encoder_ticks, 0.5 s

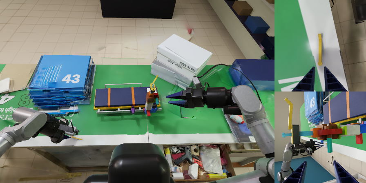R joints 67 -116 -89 -91 9 -67 105, 396 -191 308, 32 86 -40, -1 -42 -91, 47. L joints -78 107 -71 -109 -61 -68 -7, 331 325 52, 7 -30 -95, -96 23 -14, 18. Camera -5 -1 922, 59 -6 -81, -4 -100 4
2805,726,1037,1016,2153,1288,3240,47,1162,3262,1235,803,1351,1270,1971,18

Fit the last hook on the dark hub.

2805,726,1037,1016,2153,1288,3240,46,1176,3241,1221,795,1332,1297,1962,18
